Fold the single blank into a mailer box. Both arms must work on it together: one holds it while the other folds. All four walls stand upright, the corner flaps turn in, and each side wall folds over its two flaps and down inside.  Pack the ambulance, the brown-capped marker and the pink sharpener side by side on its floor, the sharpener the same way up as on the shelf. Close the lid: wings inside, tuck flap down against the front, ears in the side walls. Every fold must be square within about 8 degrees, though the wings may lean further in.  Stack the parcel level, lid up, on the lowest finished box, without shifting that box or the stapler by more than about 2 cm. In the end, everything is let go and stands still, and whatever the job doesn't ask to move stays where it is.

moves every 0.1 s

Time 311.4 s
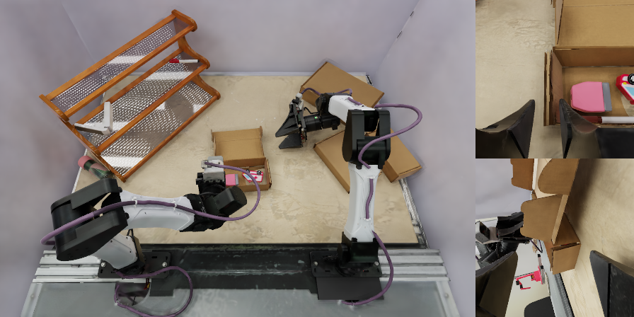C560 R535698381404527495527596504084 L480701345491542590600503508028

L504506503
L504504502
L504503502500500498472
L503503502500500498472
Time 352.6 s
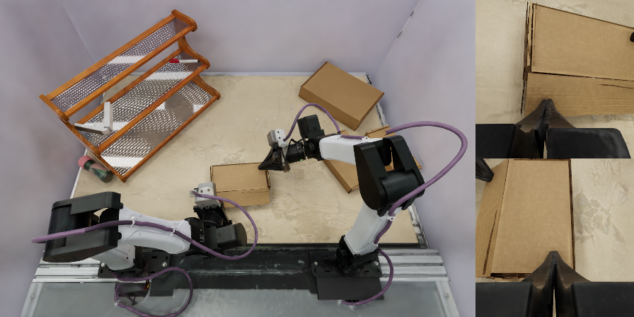C560 R518698354405531490490502599000 L487704328506541591596472506000

L500500503
L499500503
L499500503
L499501502
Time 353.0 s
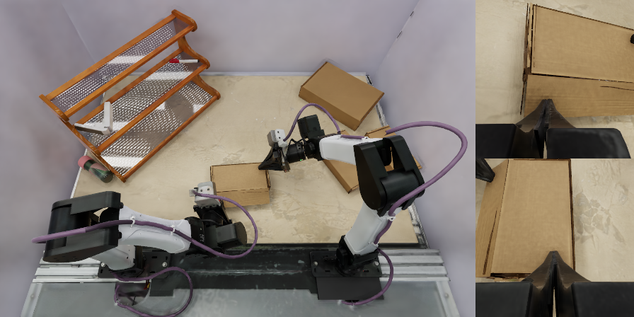C560 R518698354405531490490502599000 L487704329505541591596472507000

hold
hold
hold
R499492500500500497500 L502494497499500501514
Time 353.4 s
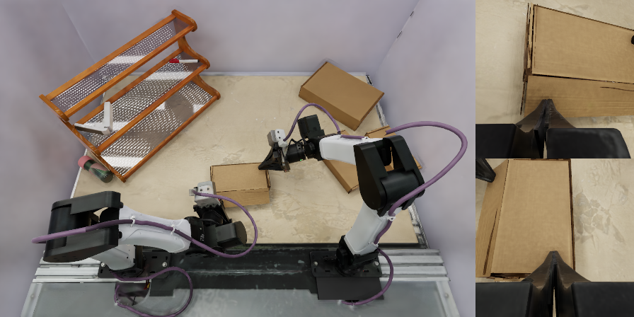C560 R518698354405531490490502599000 L486704329505541591596472507000

R497483501500500494500 L505489494499499502507
R488483507499496488500 L515488494499499508528
R478484514499492483500 L527488497499499511519
R470488517499488480500 L532492498499500516540
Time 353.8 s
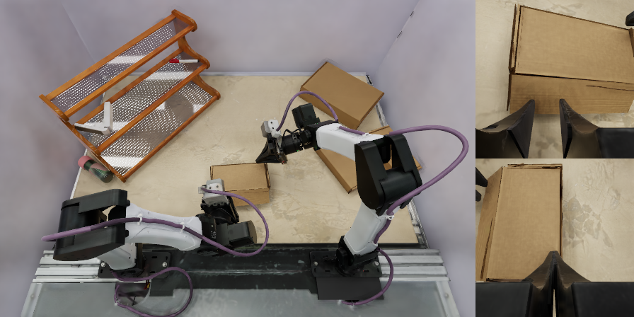C560 R515694358408537488489504599000 L491701329503543590597475509028

R470502512495487477500 L529496498499499519525
R476513506491487474500 L526496498499499521540
R480513505490488473500 L526494497500500521525
R485514502493489477500 L513494497501500516518
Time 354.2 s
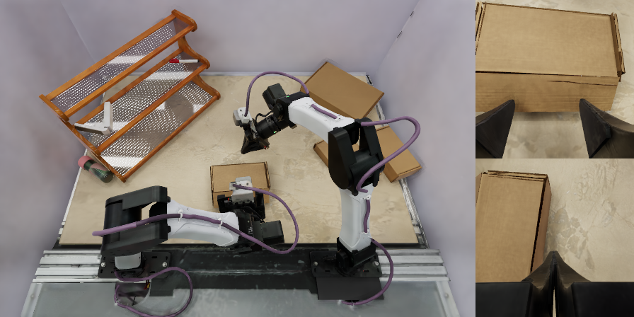C560 R502694367420554474477511597000 L504702329495545589599493509075

R490517496494490480500 L501494497501500511500
R500527487495493485500 L492494497502500507500
R504534487497496490500 L495493498502500504500
R506531486499497494500 L498497501502500502500
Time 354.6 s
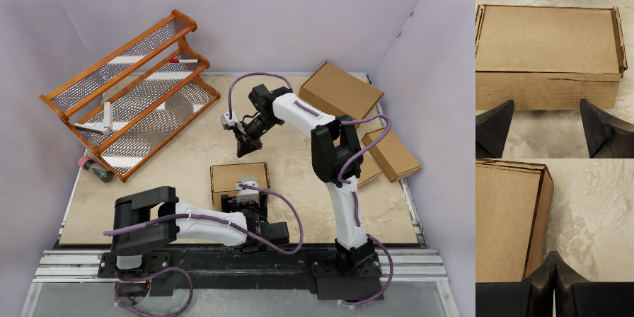C560 R501701365430562466473521594000 L503702329492545589600500509076

R504526487501498497500 L499502504
R500515489503498499500 L500506507
R497508489505498501500 L499509510
R495499493506498501500 L498511511
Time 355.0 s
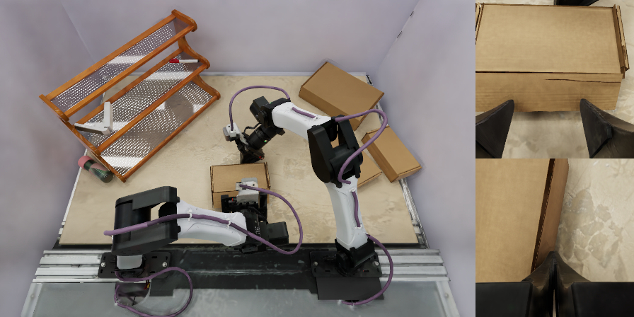C560 R503710360432563463474526593000 L503704329492545589600500509076

R494491498506498502500 L499510513
R494484502507498502500 L500508513
R494483502506498502500 L500506513
R494483502506498502500 L500504510
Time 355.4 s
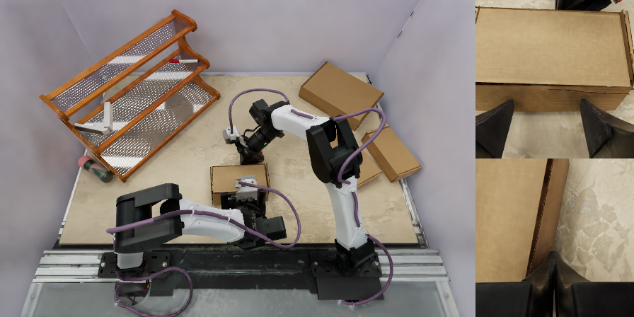C560 R503711360432563463473526593000 L503706332492545589600500509076

R494483502506499502500 L500503510
R495484502506499502500 L501502510
R497488502504499501500 L500501509
R500496501 L500501509
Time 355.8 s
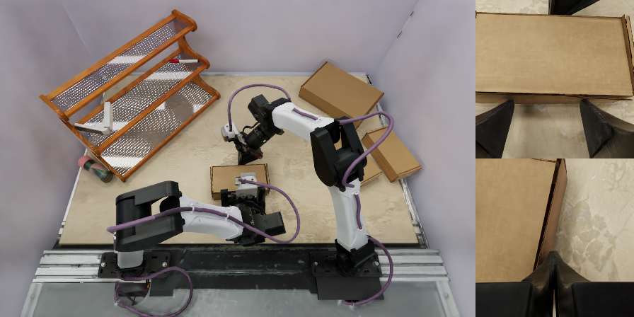C560 R501706360431564466471519594000 L503707335492545589600501509076

R502505500 L500501509
R502507499 L500501508
R501506499 L500501506
R501506499 L500500504
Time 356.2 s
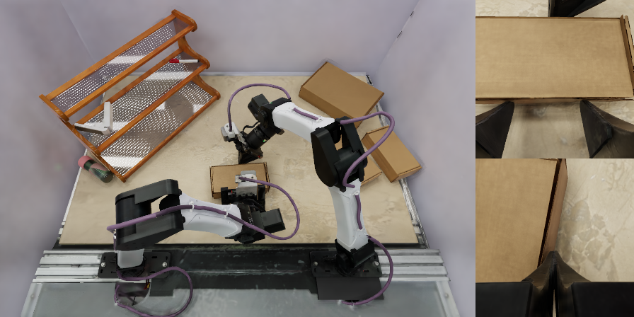C560 R501706360431564466472519594000 L503707336492544589600501509076

R501506499 L500500502
R501505499
R500505500
R501505500
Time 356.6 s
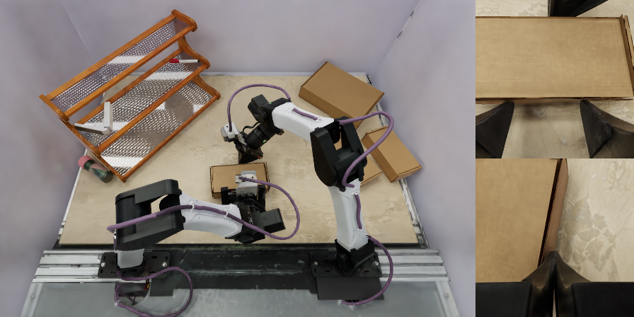C560 R501706360431564466472520594000 L503707336492544589600501508076

R500503500
hold
hold
hold
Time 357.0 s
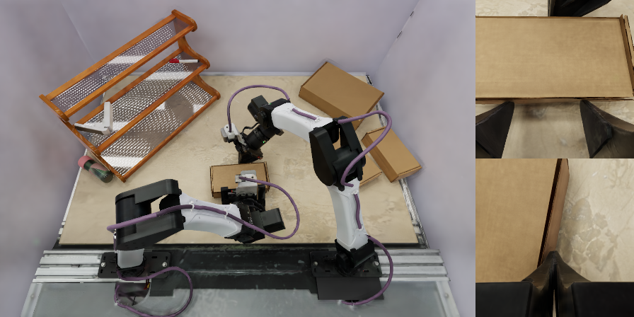C560 R501707360432564466472520594000 L503707337492544589600501508076

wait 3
R500499499 L499500501
R500500497 L499500502
R501500496 L499500503
R501500495 L499499504
R501500495 L499499503
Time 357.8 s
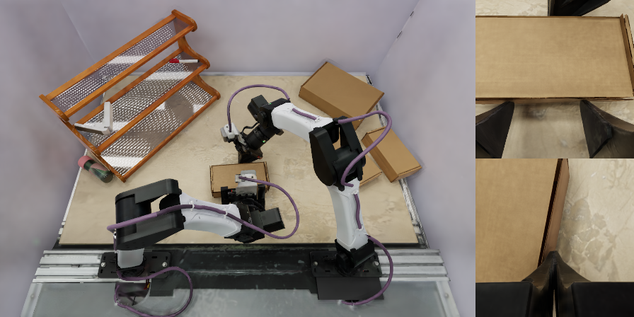C560 R501707361431564466472519594000 L503707337492544590600501508076

R501500494 L500499502
R502500493 L500499502
R502500493
R502499494
